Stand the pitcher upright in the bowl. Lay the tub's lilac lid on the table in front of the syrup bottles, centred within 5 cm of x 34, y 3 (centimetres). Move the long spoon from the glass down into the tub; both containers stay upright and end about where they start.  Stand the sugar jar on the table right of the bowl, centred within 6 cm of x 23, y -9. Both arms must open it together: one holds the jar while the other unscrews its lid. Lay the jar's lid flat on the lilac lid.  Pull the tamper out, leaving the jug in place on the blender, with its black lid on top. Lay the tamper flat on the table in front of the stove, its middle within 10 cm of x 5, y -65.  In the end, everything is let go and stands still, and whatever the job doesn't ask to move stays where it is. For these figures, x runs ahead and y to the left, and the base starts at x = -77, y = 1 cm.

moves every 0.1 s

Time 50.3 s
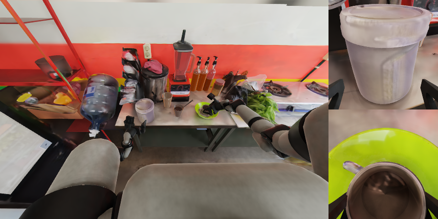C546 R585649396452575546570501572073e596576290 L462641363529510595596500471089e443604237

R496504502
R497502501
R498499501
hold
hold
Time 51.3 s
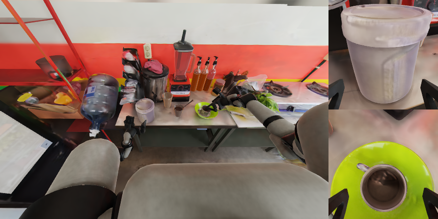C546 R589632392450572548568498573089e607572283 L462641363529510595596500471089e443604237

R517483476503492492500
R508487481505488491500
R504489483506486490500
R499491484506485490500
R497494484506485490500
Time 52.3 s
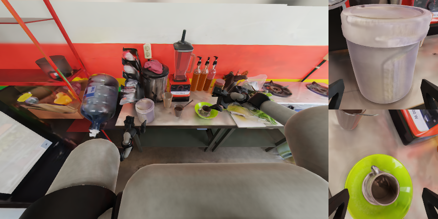C546 R580617383450569553533459585086e619563270 L462641363529510595596500471089e443604237

R462512486506494497495
R476512489503497498500
R477510490503497498495
R470508490506496498495
R462510487506495498500
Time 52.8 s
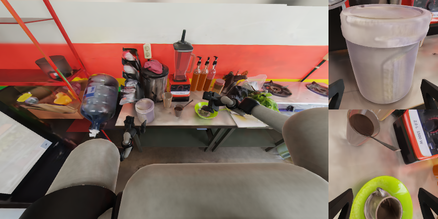C546 R565618379449564557524447581078e619566269 L462641363529510595596500471089e443604237

R474512488503497499500
R475510490504497499495
R470508491506496498495
R459510487506494498500
R472509490504497499500
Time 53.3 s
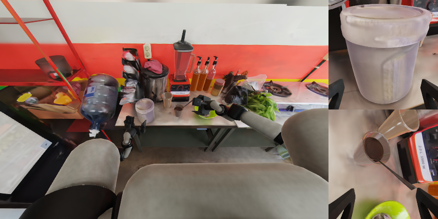C546 R550620375446559560515437576073e616571269 L462641363529510595596500471089e443604237

R475507491504497499495
R470507491506496498495
R460508488507495498500e488520499
R472506491504497499500
R474507491504497499500
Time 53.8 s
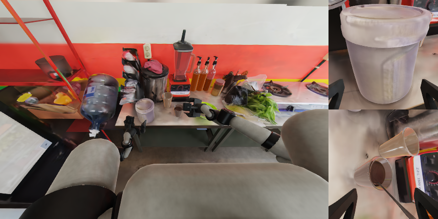C546 R536620373443554563507427568068e612577269 L462641363529510595596500471089e443604237

R469507491506496498500
R460507488507495499500
R473505492504497500500
R475505493504497499494
R471507492506496497494
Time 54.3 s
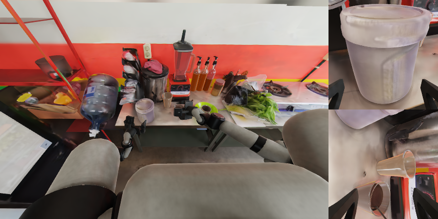C546 R522621369440548564499419559064e607583271 L462641363529510595596500471089e443604237

R461507488507495498494
R473503493505497499500
R475502494505497499493
R470503494507496498495
R461504490508495498500
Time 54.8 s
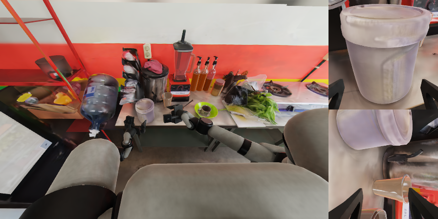C546 R506623365436542565491413548054e600588273 L462641363529510595596500471089e443604237

R472502492505497499500
R474501495506497499495
R471503496507496498495
R466505492506495498500
R470502493506496499500
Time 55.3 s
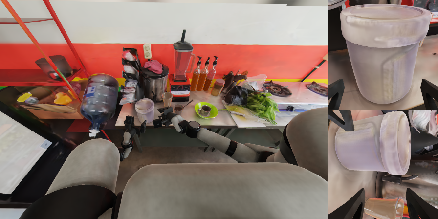C546 R493624363433536565486408537049e592592276 L462641363529510595596500471089e443604237

R479504500506497498500
R485508503504497496500
R488507503503497496500
R489505501503497497500
R490505500502498498500
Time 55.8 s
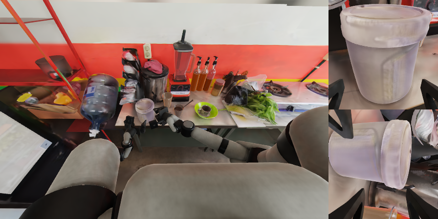C546 R487626366433535565479407529049e586593279 L462641363529510595596500471089e443604237

R491506499502498498500
R490505499502498498500
R491505499502498498500
R491504499502498499500
R494503497
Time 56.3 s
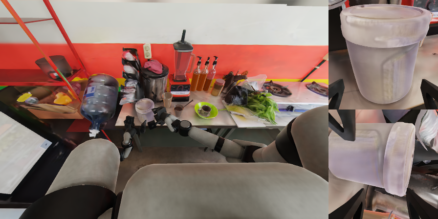C546 R485628367433535565476406525049e584593281 L462641363529510595596500471089e443604237

R496502496
R497502495
R496502495
R497502496
R497502496
R498501497
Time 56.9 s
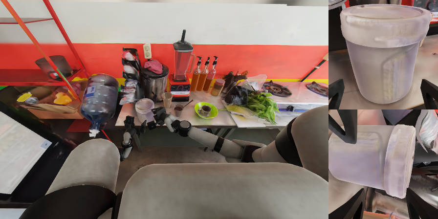C546 R484628367432535565476406524049e583593281 L462641363529510595596500471089e443604237

R498500497
hold
hold
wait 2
R491496508 L505498514499499499500
R482493516 L509497529
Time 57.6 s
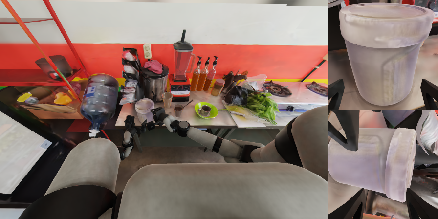C546 R482629367432535565476406525049e581593282 L463642366529510595596499471089e444604239

R485492514 L508495525
R489492512 L504494518
R494497513 L504500512
R497500510499500499460 L504504507
R499496505499500499460 L502500503
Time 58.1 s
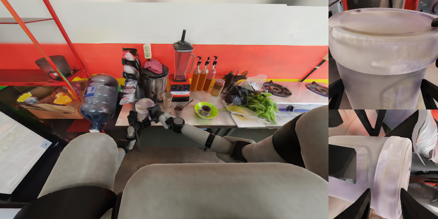C546 R476627371431535564476406524028e575593285 L465641373528510595596498472089e447605246

R502497504500501499466
R503500503500501499482
R503500503499501500482
R503500503499501500482
R503500503 L501499501499500501489
R503500502 L501499500500500500489
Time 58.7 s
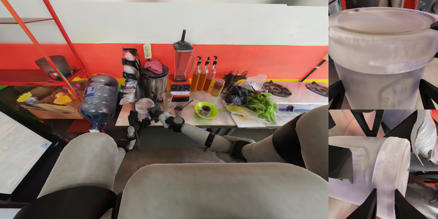C546 R476627371431535564475406525020e575593285 L466641373529510595596499471083e447605246

R502500502 L499499500500500500494
L499498500
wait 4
R500496500
R500492500
R500490500
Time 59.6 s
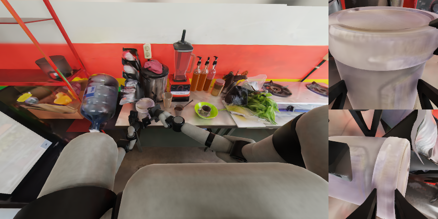C546 R476627372432536564475407526020e575593286 L466641373529510595596499471081e447605246

R499486500
R499479499
R498472500
R497467501503499501490 L498499501
R498469502503499501490 L497499501
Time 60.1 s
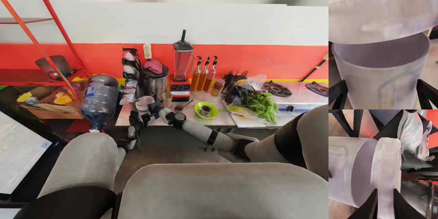C546 R476618372432535564475406525018e578591286 L467641373530510595595498470079e447605246

R499477500501499500484 L497499501
R501485499500500500484 L497499500
R501487500501500500484 L498499500
R500488500
R500489500
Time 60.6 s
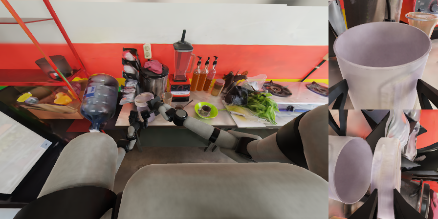C546 R476612372432535564475406525018e579590287 L466641373530510595595499470079e447605246

R500489499
R500489499
R500489499
R500493499
R500495499
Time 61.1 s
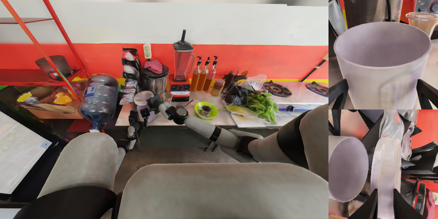C546 R476609372432535564475406524018e580589288 L466641373530510595595499470079e447605246

R500497499
R500497499
R499497499
R499496499
R499497499
R499498499
hold
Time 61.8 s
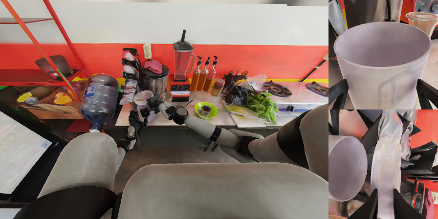C546 R476608372432535564475406524018e581588287 L466641373530510595595499470079e446605245

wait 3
R518484495 L495486483500500500511
R535469491 L489473465500500500511
R542471494500501499490 L496472466499501502500
R542481501500503498490 L508483475497501503500
R538487499 L515480482
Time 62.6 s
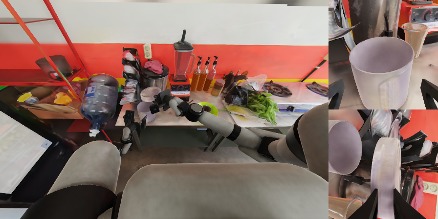C546 R489598369431535564475406525018e593583284 L464630363529510595596501471089e439601234

R525492499 L509484489500501501500
R526494501500503499490 L517492498500501503488
R531496500500504500490 L530496503500501505488
R539494503500504500490 L540493506501502505493
R529500503500503500490 L525486508502501503500
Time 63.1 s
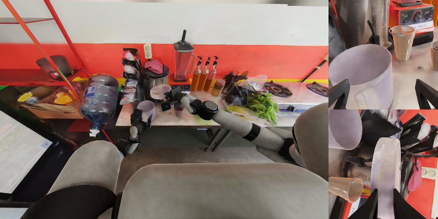C546 R504593370435535567476406526018e604577280 L475625362529512595595507470076e440601234

R528500501500503500490 L524487508502500504491e515509507
R530497499500503500490 L531490507502501505491e520511507
R538495502500503499490 L540488508502501504495
R527499501 L525490507501501503500
R525499500500502500490 L525488508502501504491
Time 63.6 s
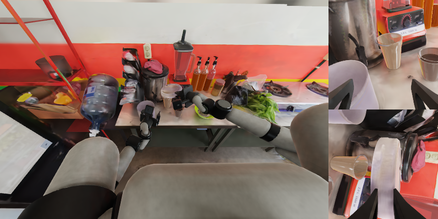C546 R520593371439537570476407528018e613570275 L489621366529511595594515470065e447606239

R530497499500503501490 L531490508502501505491e523509509
R538496501501503500490e518471489 L541489508502501505495e530512510
R526499500e513475494 L526492506
R525497500500502499490 L527496506499502504495
R531494501500503500490 L528496509497502507495
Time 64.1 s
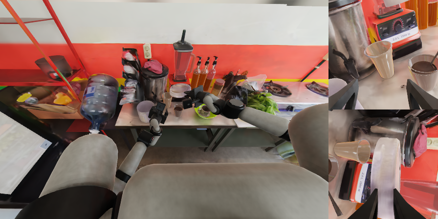C546 R534592371442537573479407530018e619561270 L503618369529513595592524469054e455609245

R539495502500503499490 L537493509497502508500e524505516
R526496501 L523492507499501505500e524506507
R524499499500502499490 L524497506496502505500
R531498500500503500490 L530502506493503508500
R540496502500503499490e507468492 L536498508493504510500
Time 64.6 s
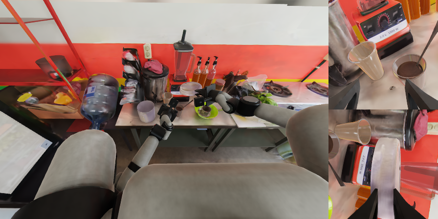C546 R549589372446537576480407531018e623550266 L516618373528525593587533465052e463610252

R526497501e503476496 L522491508497502506500e517499516
R527495502501502499490 L523494507496502506492e519499515
R528492501501502501490 L529502506492502508492
R537495501500503500490 L538502506491504510495
R528495502501503499490 L524492508497503506500
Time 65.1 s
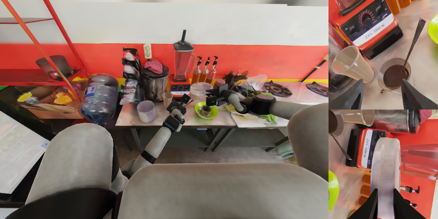C546 R565590373451538578481408533018e625540263 L528618377527537589581541459044e471608264

R526492502501502499490 L523493508497502506500
R529492502501502500490 L528501506493503509500
R539491504501503499490 L537500506492504510500
R527493503 L525492507497503506500e520490519
R524492502501502499490 L524493507496502506492e521488518
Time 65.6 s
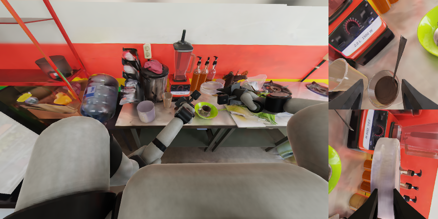C546 R579588374455539580482408535017e625533261 L539618381523548584574547453042e479603275

R529492501501502500490 L528502505493502509492
R536491502501503500490 L535500505492504510500
R527492503 L526490507496503506500
R519492502501501500490 L513491504
R517493502 L505497499
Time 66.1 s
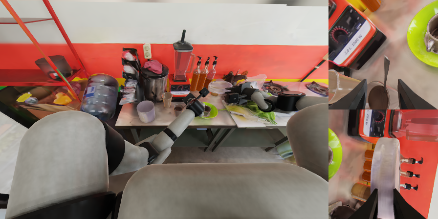C546 R590587374458539582484408536017e625530260 L549617384520557580568550447035e487596284

R518493502502501500490 L502502497
R515494502502502500490 L502502497
R511495501 L502502497
R510496501 L502502497
R509496501 L501502498
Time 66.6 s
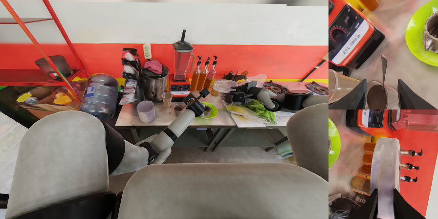C546 R598585375460538583484408535017e625528260 L549618383520557579568550446035e487596284

R507496501500500500490
R507496500
R507496500
R506497501
R502497501
